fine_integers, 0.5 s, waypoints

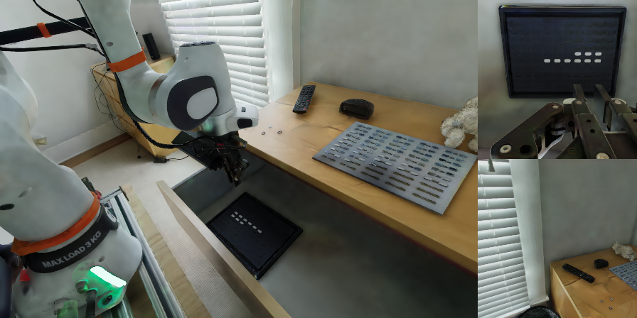R 338 17 -17, 2 -1 -100, -10 100 -1, 17. Camera 121 -403 407, 40 69 -60, 79 -60 -16
33806,1744,-1741,-1487,31147,-129,1709

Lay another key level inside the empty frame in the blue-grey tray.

33578,3108,-20924,-1356,31280,-144,1724
